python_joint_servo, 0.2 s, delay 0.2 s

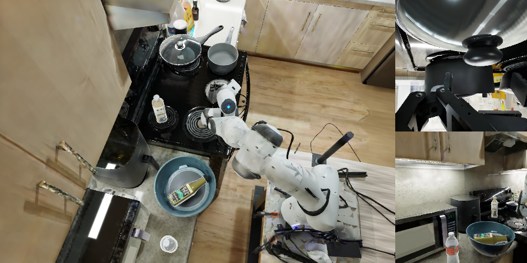R joints -5 55 -42 -105 52 193 4, 474 -619 79, 17 -80 -57, 98 20 1, 71. Camera 425 314 1290, 9 -44 -89, -98 -19 -1
arm.servo_j([-0.094, 0.957, -0.727, -1.834, 0.910, 3.375, 0.069])
arm.gripper.move(0.071)

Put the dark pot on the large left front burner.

arm.servo_j([-0.235, 1.058, -0.954, -1.524, 0.821, 2.892, 0.248])
arm.gripper.move(0.044)
